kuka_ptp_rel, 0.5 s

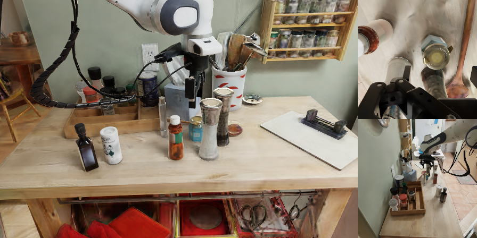R joints -5 25 0 -94 1 121 53, 672 -62 146, -1 -1 -100, 86 50 -1, 82. Camera 176 -568 494, 55 66 -50, 76 -65 -3

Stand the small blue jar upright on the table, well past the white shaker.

PTP_REL {A1 0.28, A2 4.35, A3 0.05, A4 -0.94, A5 0.46, A6 5.31, A7 0.11}
GRIP(81.8)
